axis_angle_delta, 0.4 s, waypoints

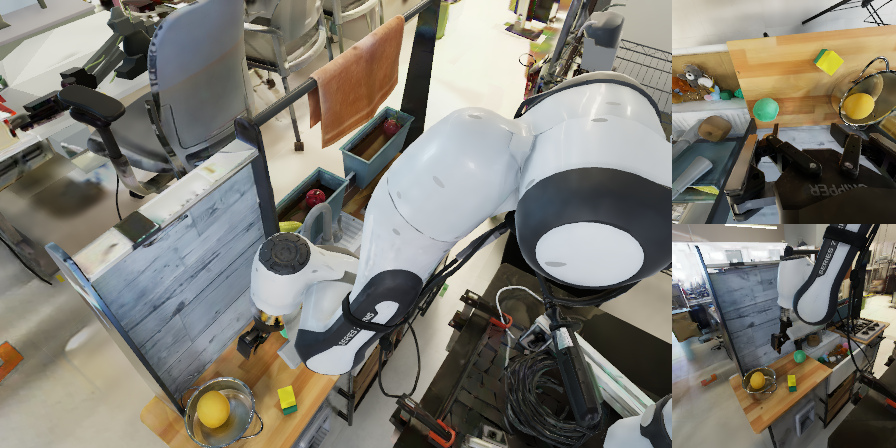R 642 185 126, 25 0 -97, 1 100 0, 85. Camera 272 441 933, 41 -53 -74, -79 -61 0

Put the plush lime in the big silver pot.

position: 0.3 -6.9 0.2; rotation: 0.04 0.94 0.34 4.4
